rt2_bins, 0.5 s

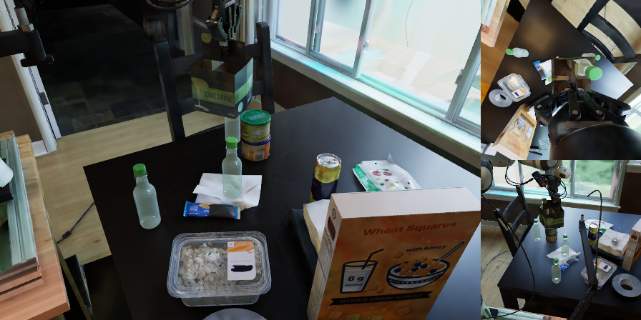R 575 -248 350, 3 5 -100, 83 56 5, 3. Camera 197 -922 602, 43 69 -58, 85 -52 0

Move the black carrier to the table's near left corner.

0 45 185 94 129 127 185 255
